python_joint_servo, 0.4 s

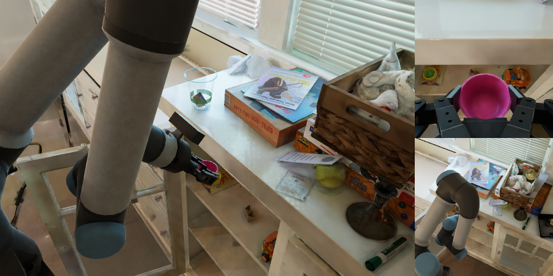R joints -212 -41 151 -242 -77 -14, 456 -63 363, 67 -16 -73, -23 -97 0, 52. Camera 23 -450 908, 59 53 -61, 66 -75 0
arm.servo_j([-3.701, -0.724, 2.643, -4.222, -1.347, -0.242])
arm.gripper.move(0.052)

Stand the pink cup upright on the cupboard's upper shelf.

arm.servo_j([-3.554, -0.256, 2.415, -4.502, -1.443, -0.128])
arm.gripper.move(0.012)
